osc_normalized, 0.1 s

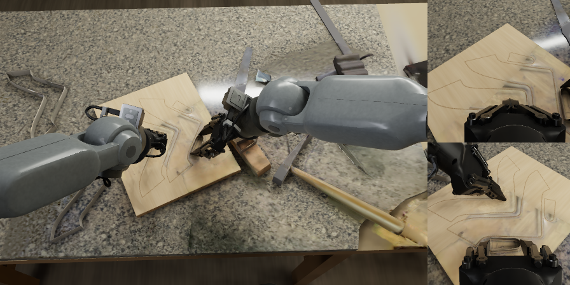R 558 -21 29, 26 51 -82, 89 -46 0, 56. L 604 67 24, 52 -26 -81, -45 -89 0, 0. Camera 119 26 856, 46 -9 -88, -19 -98 0

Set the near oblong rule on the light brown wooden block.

[0.001, 0.002, 0.024, 0.000, 0.000, 0.000, 0.04, -0.001, -0.003, 0.000, 0.000, 0.000, 0.000, 1.00]
